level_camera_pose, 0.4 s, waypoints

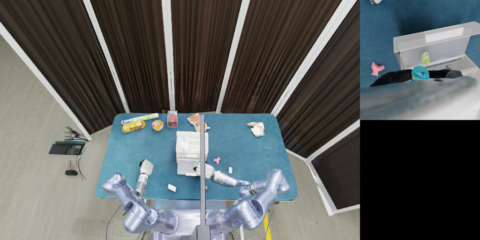R 120 1254 446, -15 89 44, -96 -24 15, 19, tips -1 96 108, -15 116 136, -22 85 85, -38 77 76, -54 79 68. L -268 1369 474, -38 91 18, 42 -1 91, 39, tips -6 90 117, 8 123 142, 19 82 84, 31 76 70, 49 80 63. Camera 1411, -1 84 54, 100 1 0
R530814361485589544404476515019t500500500i500500500m500500500r500500500l500500500 L433842369462591518542499591039t500500500i500500500m500500500r500500500l500500500

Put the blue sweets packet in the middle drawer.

R509816367466586539406467490000 L433842369462591518542499591045t500500499
